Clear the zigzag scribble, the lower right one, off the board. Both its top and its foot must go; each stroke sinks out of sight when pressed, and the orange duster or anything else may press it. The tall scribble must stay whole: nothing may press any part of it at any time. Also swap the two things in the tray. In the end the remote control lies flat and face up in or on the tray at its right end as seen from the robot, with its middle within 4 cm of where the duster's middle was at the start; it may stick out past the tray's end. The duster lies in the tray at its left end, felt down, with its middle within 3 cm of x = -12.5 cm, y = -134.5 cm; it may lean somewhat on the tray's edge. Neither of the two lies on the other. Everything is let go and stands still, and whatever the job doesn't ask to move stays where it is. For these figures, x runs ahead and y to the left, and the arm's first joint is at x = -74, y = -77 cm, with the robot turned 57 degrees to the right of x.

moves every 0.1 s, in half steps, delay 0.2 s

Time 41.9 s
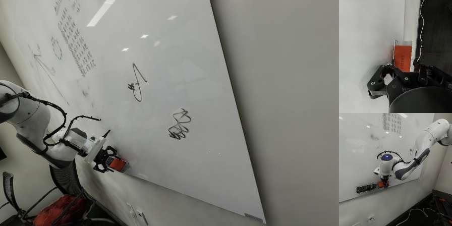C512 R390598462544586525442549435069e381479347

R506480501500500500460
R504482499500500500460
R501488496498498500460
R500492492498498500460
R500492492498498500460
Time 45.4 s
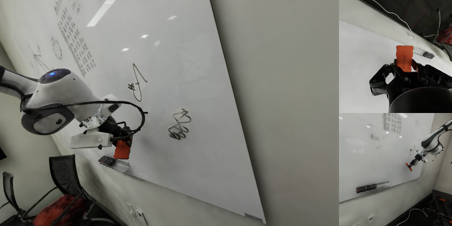C512 R438551402502582557405483527055e376445284

R546470433530524506490
R548472437531526504490
R551476441533526501490
R553478442535528499490
R556480446536528495490
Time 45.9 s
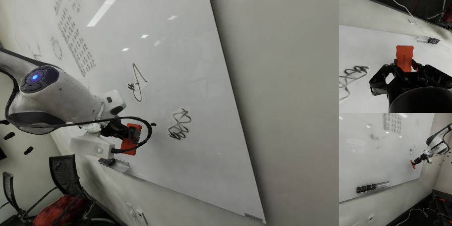C512 R451544391509570571413471540055e375445275

R559480447535530493490
R561480451535530493490
R564476452535530493490
R570472455537528492490
R576470454537530492490
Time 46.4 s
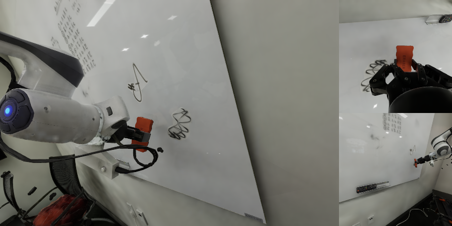C512 R465541382527552581422461550055e376445271

R578472453537530490490
R571480457533528491490
R550492465525520493490
R539500474521518494490
R532502479520516496490
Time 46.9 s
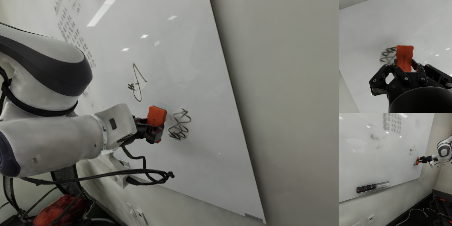C512 R480534375544531584431452554055e377445271

R529504482517514494490
R525506483513512495490
R521508485511512496490
R516508491511512496490
R515508493511512496490
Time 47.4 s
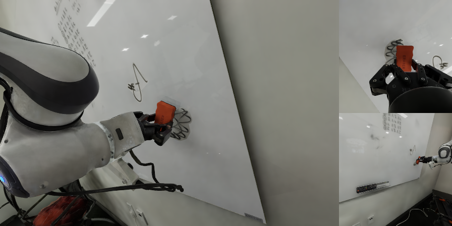C512 R488532372553521582436446554054e379445273

R513510495509510496490
R513512493507510496490
R513512493507510496490
R509510494505508497490
R505510493503506495490
